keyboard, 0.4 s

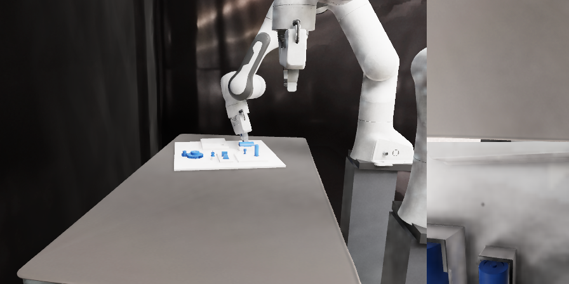R 131 344 1429, 24 95 -22, -9 25 96, 14. L 166 59 781, -1 100 2, 12 -2 99, 78. Camera 374, 0 23 97, 100 0 0

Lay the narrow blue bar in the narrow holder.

R> z15
